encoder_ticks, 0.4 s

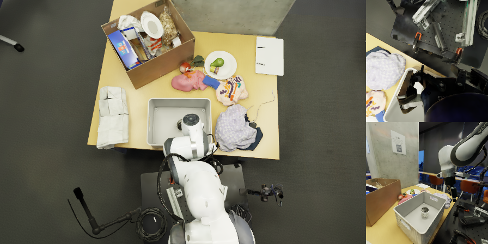R joints 23 6 -21 -139 -2 127 -20, 405 8 253, -30 -7 -95, -39 92 6, 87. Camera 276 76 1428, 25 -2 -97, -6 -100 0
2312,2116,1813,464,2030,3498,1824,87

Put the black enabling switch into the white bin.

2293,2032,1813,270,2043,3579,1619,79
